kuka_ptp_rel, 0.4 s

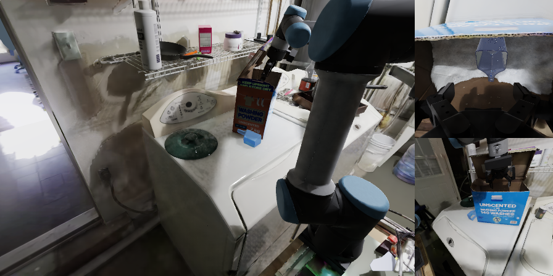R joints -223 -81 89 -109 -77 112, 567 -268 245, 29 4 -96, -43 90 -10, 84. Camera -19 537 558, 64 -51 -57, -61 -79 2

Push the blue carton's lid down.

PTP_REL {A1 -0.60, A2 -2.30, A3 1.06, A4 -1.60, A5 0.45, A6 0.39}
